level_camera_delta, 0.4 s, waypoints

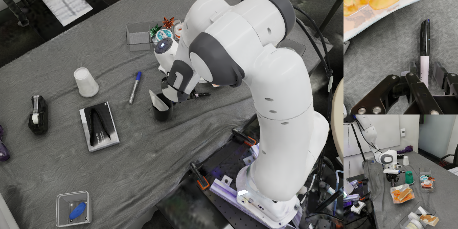R 86 1036 624, 35 94 3, 8 0 -100, 28. Camera 1055, -1 89 45, 100 1 0

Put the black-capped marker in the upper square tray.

R503500499500501501499
